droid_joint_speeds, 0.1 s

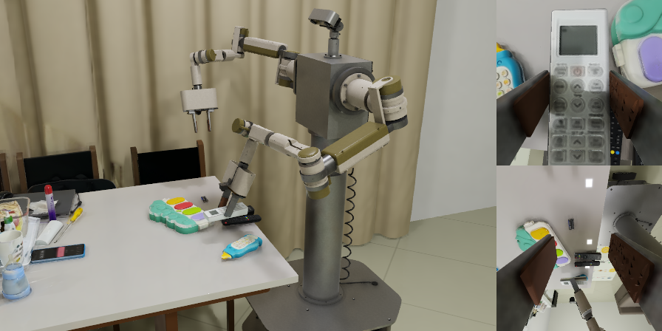R joints 9 24 -113 -71 -82 -42, 414 -345 276, -1 32 -95, -100 0 1, 50. L joints 18 77 -95 132 -87 91, 457 97 99, 42 4 -91, 10 -99 0, 52. Camera 944 1679 871, -32 -88 -34, -94 34 0

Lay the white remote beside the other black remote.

[0.00, 0.00, 0.00, 0.00, 0.00, 0.00, 0.41, 0.07, 0.64, 0.31, 0.09, -0.12, -0.15, 0.88]
